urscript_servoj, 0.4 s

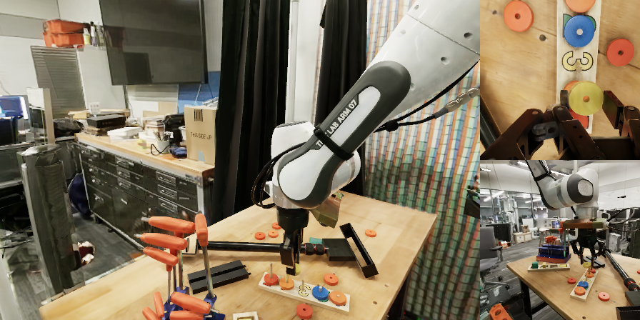R joints -5 -1 1 -146 -5 143 -22, 441 -37 80, -5 -6 -100, -36 93 -3, 35. Camera 132 450 497, 68 -68 -26, -71 -71 -1
servoj([-0.0797, -0.0213, 0.0125, -2.5515, -0.0871, 2.5026, -0.3766])
rq_move(143)

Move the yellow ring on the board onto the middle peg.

servoj([-0.1142, -0.1061, 0.0085, -2.7395, -0.1759, 2.7127, -0.3278])
rq_move(255)
